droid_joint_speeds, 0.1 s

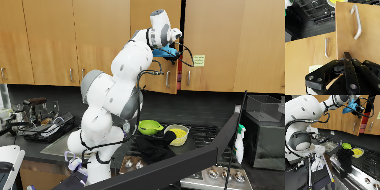R joints 48 -48 -40 -102 -37 113 7, 493 -201 844, 72 -3 -70, 7 100 2, 0. Camera -487 -521 861, 85 48 -22, 49 -87 0

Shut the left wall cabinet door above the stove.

[0.55, 0.38, -0.59, 0.45, 0.25, 0.17, -0.28, 1.00]
